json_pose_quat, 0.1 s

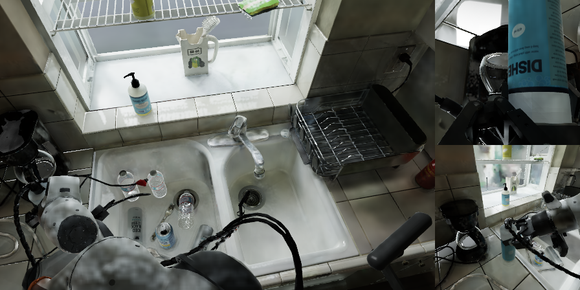R 476 472 167, 58 58 -58, -71 70 -1, 62. Camera 61 36 885, 59 -7 -80, -13 -99 -1
{"arm": {"position": [0.476, 0.472, 0.167], "rotation": [0.426, -0.342, 0.819, 0.175], "gripper": 0.062}}

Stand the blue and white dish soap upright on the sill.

{"arm": {"position": [0.476, 0.472, 0.177], "rotation": [0.435, -0.340, 0.815, 0.177], "gripper": 0.045}}
